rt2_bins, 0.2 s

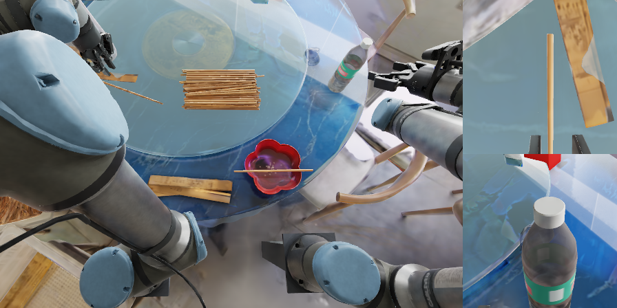R 533 -464 199, 75 31 -58, 38 -93 -1, 87. L 589 375 145, 0 0 -100, 93 -38 0, 25. Camera 77 0 753, 34 -2 -94, -2 -100 1

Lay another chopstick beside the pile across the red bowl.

0 128 128 128 128 128 128 0 124 121 115 128 128 128 183
